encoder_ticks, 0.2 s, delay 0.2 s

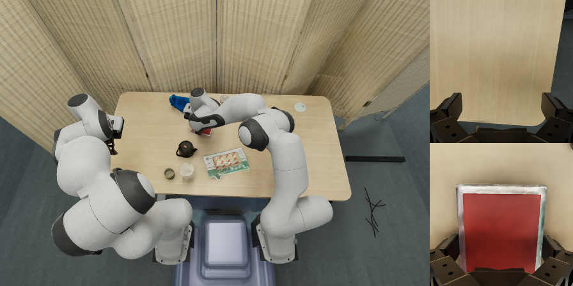R joints 13 50 23 -91 -25 136 -71, 584 118 10, -1 0 -100, 95 -31 -1, 85. L joints 11 -19 24 -144 10 126 72, 348 495 258, 0 0 -100, -100 -1 0, 85. Camera -141 31 1173, 47 1 -88, -1 -100 -1
2195,2622,2305,1018,1768,3594,1238,85,2172,1826,2323,406,2157,3480,2869,85

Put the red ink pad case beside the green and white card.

2188,2599,2312,1009,1777,3579,1233,68,2172,1826,2323,406,2157,3480,2869,85
